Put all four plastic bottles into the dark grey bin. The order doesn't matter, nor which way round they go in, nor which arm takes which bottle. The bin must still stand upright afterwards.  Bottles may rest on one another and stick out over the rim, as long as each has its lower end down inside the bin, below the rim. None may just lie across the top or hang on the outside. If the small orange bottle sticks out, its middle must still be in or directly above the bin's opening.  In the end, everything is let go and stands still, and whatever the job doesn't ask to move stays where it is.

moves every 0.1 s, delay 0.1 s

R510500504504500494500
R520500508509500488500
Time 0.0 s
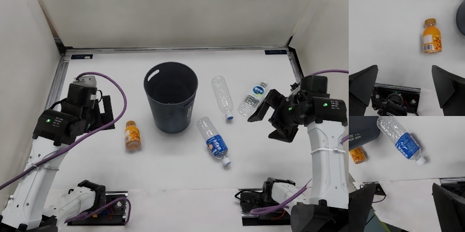C559 R569684346468584544578550463086 L438679348488575565599503515086

R538497513515501479500
R552493518522502471500
R567488521525505464500
R575485523526507459500
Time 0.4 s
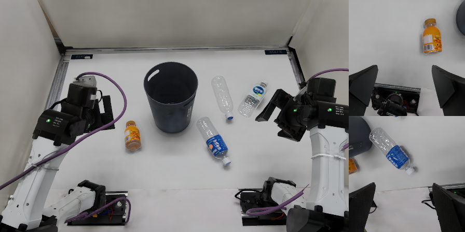C559 R581683348486581557585539465086 L438679348488575565599503515086

R579484521524510457500
R578484520521511458500
R569485517517511463500
R561485515514510468500
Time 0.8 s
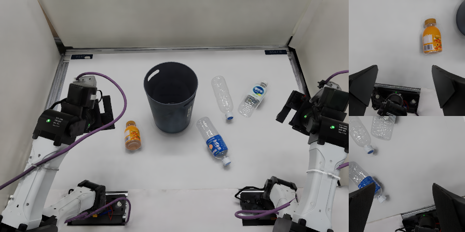C559 R600681350519568571590516460086 L438679348488575565599503515086

R546486512511507475500
R536488510508506481500
R524488509506503487500
R516488508505502490500
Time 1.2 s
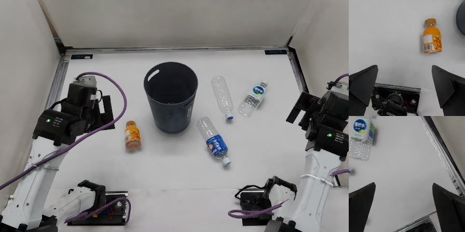C559 R610681352534559573589504455086 L438679348488575565599503515086

R511489507505501493500
R509491506504500494500
R508492506503500495500
R507493506503500495500
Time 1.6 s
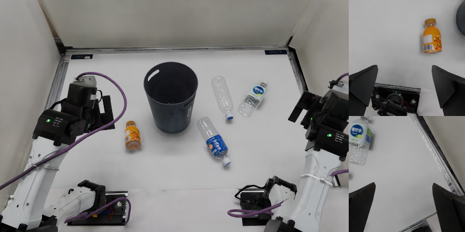C559 R611680352536558573589502455086 L438679348488575565599503515086

R506493505503500496500
R504496504502500497500
R502498502
hold
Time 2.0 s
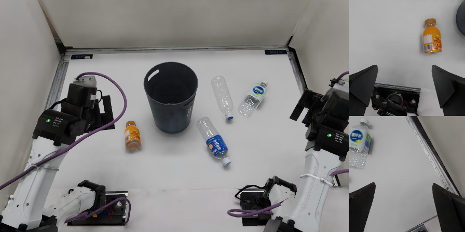C559 R612678354538554575589500455086 L438679348488575565599503515086

hold
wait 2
L505502500499505502500
L510503500498510505500
L522506499496520508500
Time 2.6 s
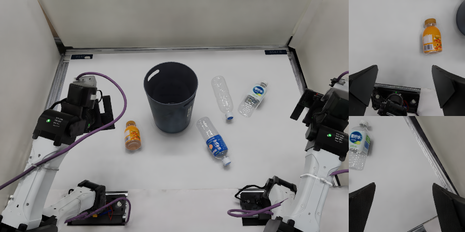C559 R613678354538554575589500455086 L439679348489575565599504512086

L531509499494527511500
L541513499493535514494
L547514499493539516494
L552515498494542517493
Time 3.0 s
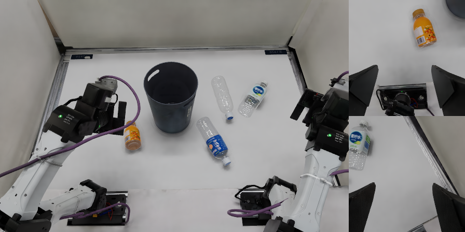C559 R613678354538554575589500455086 L451683348500580560597515480081

L555514498496544516500
L558512498498544515495
L561510498499545514500
L563508498501545513495
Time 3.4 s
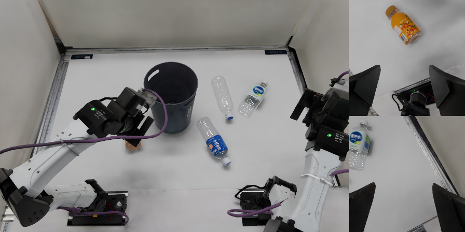C559 R613678354538554575589500455086 L467690345510586550574527439076

L566507499502545513500
L567506499503545512495
L568506497504546511500
L569507496505546511495
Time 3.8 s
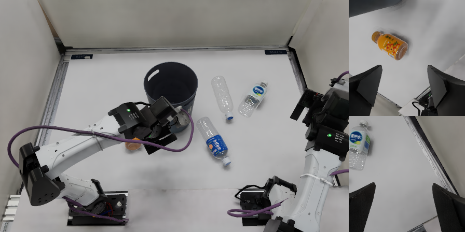C559 R613678354538554575589500455086 L486696344515590542535534413071

L569507495505546510500
L571507495506546510495
L571508494507546510500
L572509493508546509500
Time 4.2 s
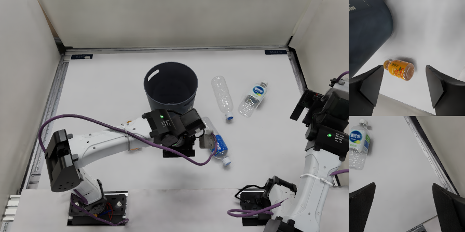C559 R612678354538554575589500455086 L505702341519591536490538408066

L572510491508546509500
L572510491508546508500
L572510490509546507500
L569510489509544506500
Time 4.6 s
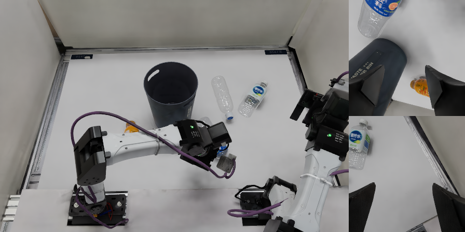C559 R612678354538554575589500455086 L524708338523592532448539424066

L567510488509541506500
L560507489508536504500
L553506490507531503500
L539502492505523501500
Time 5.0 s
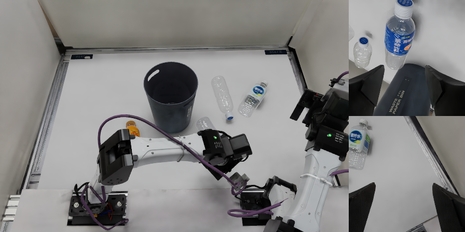C559 R612678354538554575589500455086 L541714336526592529422538450066

L531499493504517500500
L522496495502511498500
L516494495501507498500
L511494496500505498500
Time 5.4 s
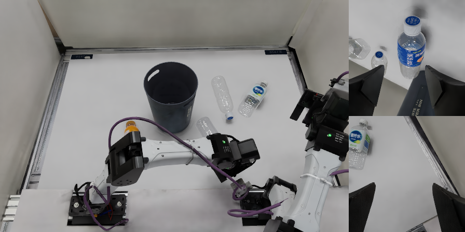C559 R612678354538554575589500455086 L546716335528592528416537461066

L510494496500503497500
L509495496499503498500
L508495496499502498500
L507495496499502498500
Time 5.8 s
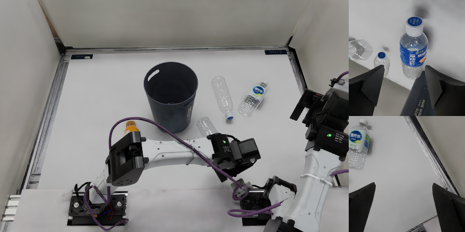C559 R612678354538554575589500455086 L548715335529591528416538462066

L504498496
L501500498
hold
hold
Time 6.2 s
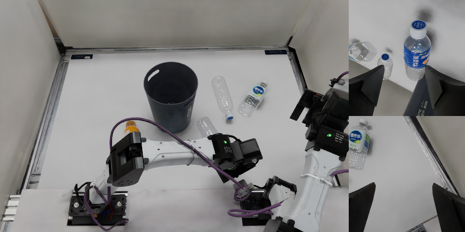C559 R612678354538554575589500455086 L549714334531591527416539463066

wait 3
L505504498497501497500
L512507495494503494500
L515516496491503493500
L516526498490503492500
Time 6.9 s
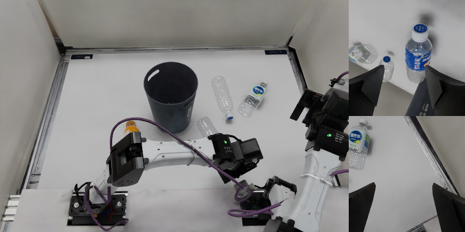C559 R612678354538554575589500455086 L552714332535591523416541464066

L508539499491503496500
L501550502493501499500
L498546502495501500500
L499539501497500500500
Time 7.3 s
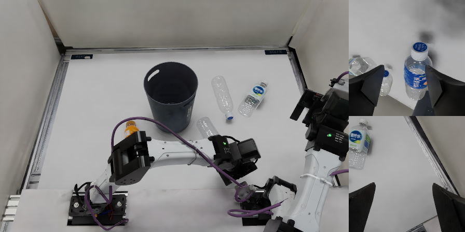C559 R612678354538554575589500455086 L553726332537592516416540462066

L499528501
L499522502
L497519502
L495518502499500500500
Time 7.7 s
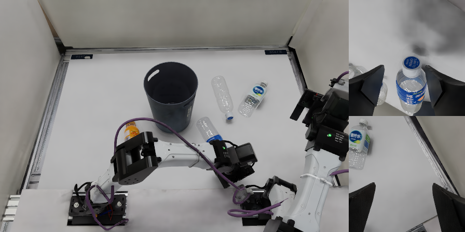C559 R612678354538554575589500455086 L553732331538592515417540462066

L495515501
L495512502
L495509502
L494509502
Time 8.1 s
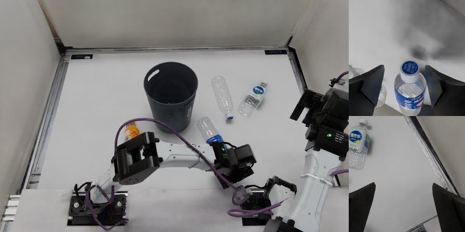C559 R612678354538554575589500455086 L553733331538591514417541463066

L494509502
L494509502
L494508502
L496505501
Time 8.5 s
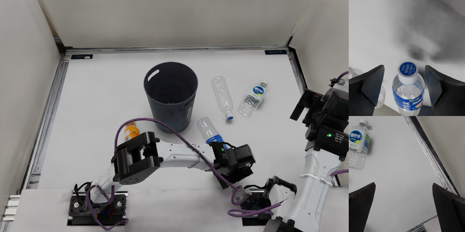C559 R612678354538554575589500455086 L552735332537592514416540462066

L499502500
hold
hold
hold
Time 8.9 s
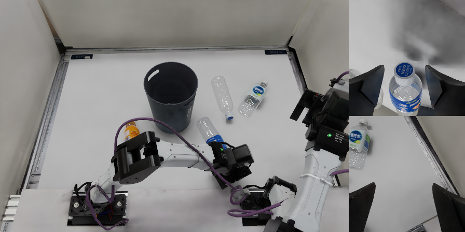C559 R612678354538554575589500455086 L552736332537592514416540462066

hold
L500499500500500500460
L500499500500500500460
L500499499500500500460
L500499499500500500470
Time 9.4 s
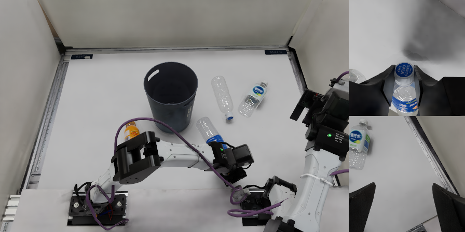C559 R612678354538554575589500455086 L552736332537592514416540462029

L500499500500500500471
L500499500500500500471
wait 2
L499496499500501501490
L498493499500502503490
L500483499502505503490
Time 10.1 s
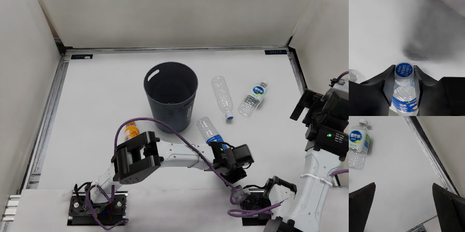C559 R612678354538554575589500455086 L552736332537592514416539462029

L503473500504509502490
L506455504508516499490
L505439509512522497490
L499421514517526494490
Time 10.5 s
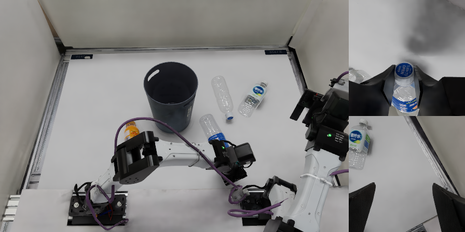C559 R612678354538554575589500455086 L552732332535593513411537473029

L495403518521529490490
L489393524523524486490
L481396527524519486490
L475405530521507486490
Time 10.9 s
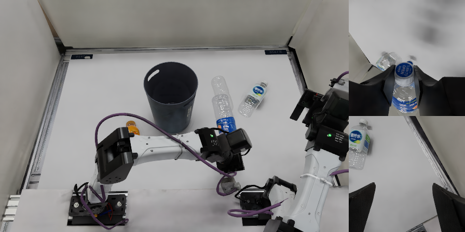C559 R612678354538554575589500455086 L551703337550584519414551502029

L474410533517497484490
L472414536510486480490
L469414538505478475490
L467416538499473470490
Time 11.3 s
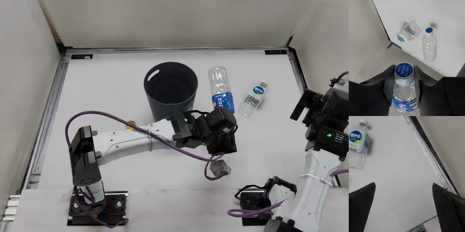C559 R612678354538554575589500455086 L544682346561573530422563505029

L465415538494469465490
L464418537491467461490
L462420536489466458490
L462423534488467456490
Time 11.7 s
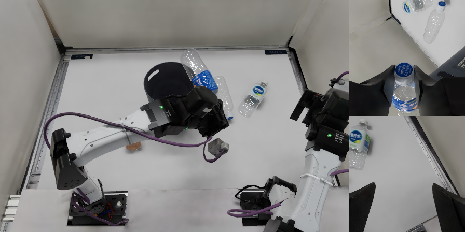C559 R612678354538554575589500455086 L533664357569559543444580480029

L461424533487468454490
L459426533487469453490
L459428532487469452490
L458428531488470451490
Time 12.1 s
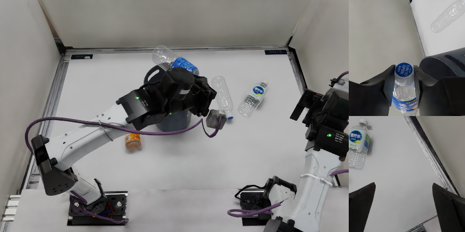C559 R612678354538554575589500455086 L522650366571541557483589458029

L458427530489471450490
L456426529490472448490
L455426528491473447490
L455430526492474446490
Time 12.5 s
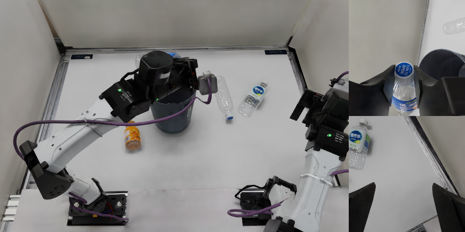C559 R612678354538554575589500455086 L511638376565524572529580448029

L455433524492475445490
L457440522492477444490
L457444520492478444490
L459450518493480446490
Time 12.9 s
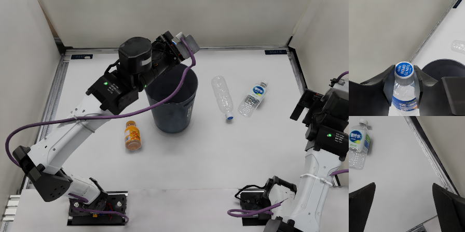C559 R612678354538554575589500455086 L500629385553509585569554452029

L461455516493481448490
L465461512495484453490
L469465509497486458490
L475468505500489466490
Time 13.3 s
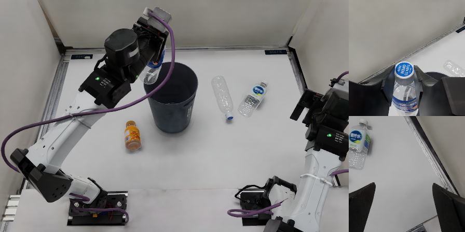C559 R612678354538554575589500455086 L491626392539502592590519461029

L479471502501491473490
L484475500503494480490
L487478498503495486490
L489478497504496489490
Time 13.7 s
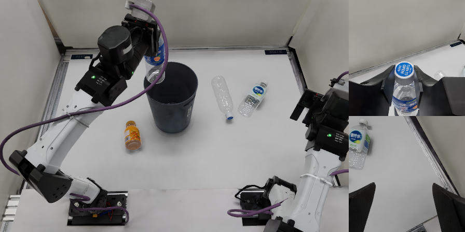C559 R612678354538554575589500455086 L488624393534499594594503466029

L491479496505496491490
L490479496505496492490
L490479496505496493490
L491481496505497494490
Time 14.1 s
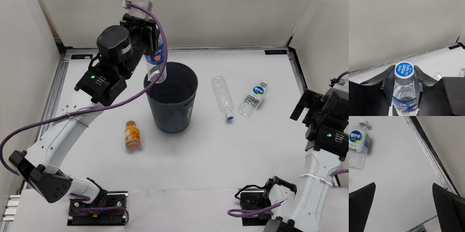C559 R612678354538554575589500455086 L487622393533497595595500467029

L494485497504498495490
L497491499503499497490
L499498501
L501503502
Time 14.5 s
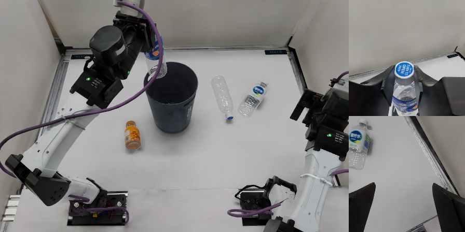C559 R612678354538554575589500455086 L485617392530491595595496469029

L501506502
L502506502
L502506502
L502506502
L502506502
L502505501
L502504501
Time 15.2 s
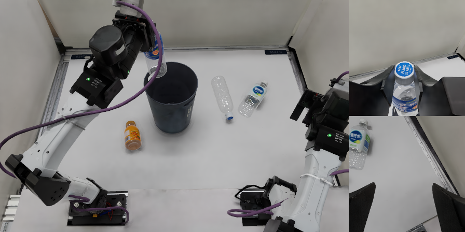C559 R612678354538554575589500455086 L485618392530491595595496470029

L502503501
L501503501
L501503501
L501503501
L501503501
L501502501
L501502500
hold
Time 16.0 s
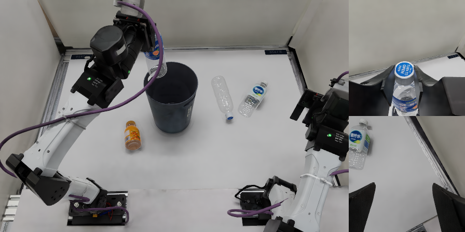C559 R612678354538554575589500455086 L485618392530492595595497470029

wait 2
L509502496498507497490
L518503493498513494490
L527510490496521492490
L533514487496527490490
L535518485496531491490
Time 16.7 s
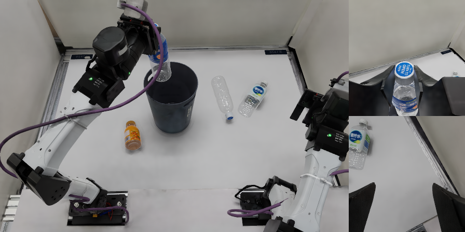C559 R612678354538554575589500455086 L490625392541497591591493459029

L537516482498534491490
L536516480501536493490
L535516480503537495490
L533520480505537498490
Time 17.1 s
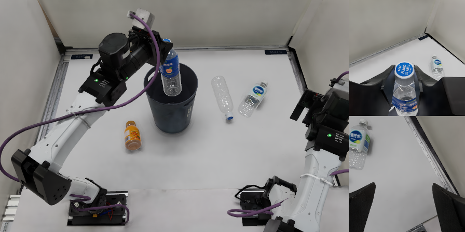C559 R612678354538554575589500455086 L499637390565502576576486436029

L531524482507538500490
L530531483507538503490
L527537485507538505490
L523538484508538506490
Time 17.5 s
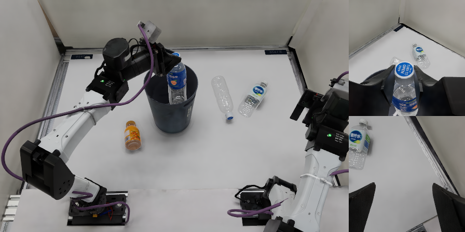C559 R612678354538554575589500455086 L506650388585505552552486416029

L520538483509538506490
L516540483509536505490
L513542485508535504490
L509540487507531503490
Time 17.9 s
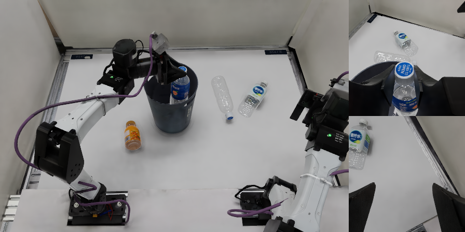C559 R612678354538554575589500455086 L511665386597510523524490403029

L506537489505528502490
L504526490505524500490
L503517490505520499490
L502507491504516498490
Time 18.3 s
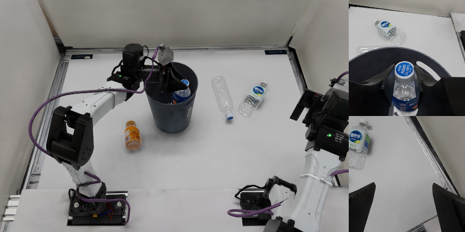C559 R612678354538554575589500455086 L513680385599513502503489401029

L502502493504514498490
L501498495503511498490
L501498497502509498490
L500496496501506498490
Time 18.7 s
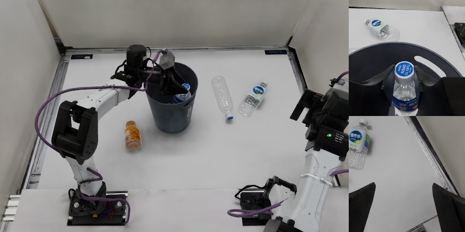C559 R612678354538554575589500455086 L513683384599513494495491401029

L499494497501505498490
L499491497502504498490
L499491497502504498490
L499492498501504499490
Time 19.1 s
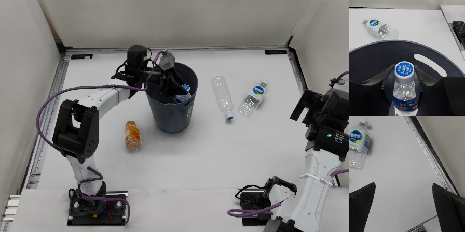C559 R612678354538554575589500455086 L513683384599513492493492401029

L500492497501504499490
L500492498501503499490
L500496498
hold
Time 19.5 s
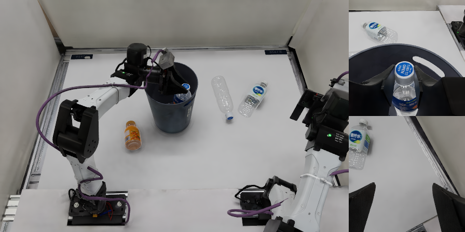C559 R612678354538554575589500455086 L513681384599512490491493401029

hold
hold
hold
hold
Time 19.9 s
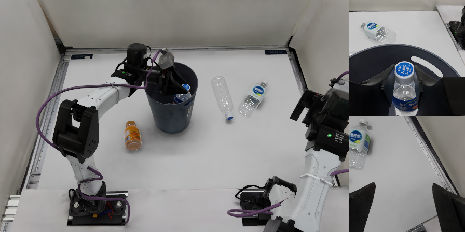C559 R612678354538554575589500455086 L513681383599512489490493401029

hold
hold
L500500501500500500520
L500500501500500500520
L500500501500500500519
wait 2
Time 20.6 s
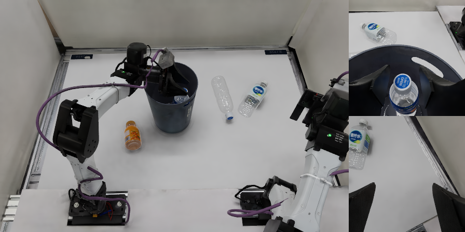C559 R612678354538554575589500455086 L513681384599512489490493401048

hold
hold
R499503505499500503500
R497506510497499506500
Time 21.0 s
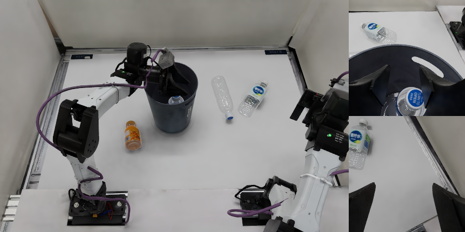C559 R612678354538554575589500455086 L513681384599512489490493401048

R495511522493498511500 L500496503499496500500
R493514532490497515500 L500491506499493500500
R489515545487496519492 L499484507498488500500
R485518552485496522492 L498477508498484500500
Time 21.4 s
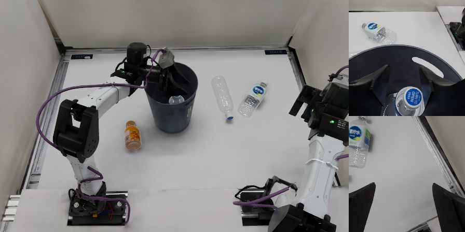C559 R613684362531567568589505455085 L513681385599512491492491401048

R483520555484497523490 L494470505498481501500
R481522556483498524495 L491464502497480501500
R480520555484499524493 L473464501496474504500
R479520555484500524500 L455471501493469507500
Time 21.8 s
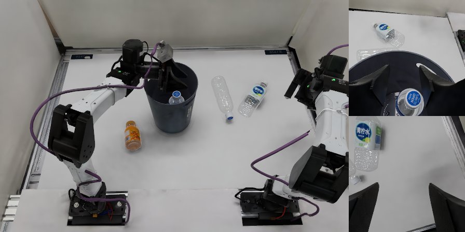C559 R610693381513583554588516455074 L512672386599513506507491401048

R478524555484501524493 L437484499490463510500
R477526553484502523495 L425495497488458512500
R477526552486503522493 L423508493486457513510
R477525551487504522500 L423517491485456513510
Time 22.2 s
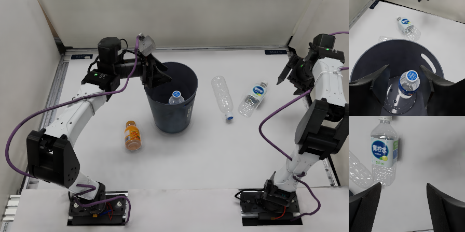C559 R608703402496591541583526451067 L492663385590521538541490409050

R478522547489504520500 L422524491484456513517
R479521543491504518500 L420530491484455513511
R479518533493503515500 L419532491484455512517
R480514525494503513500 L419534489485455511510
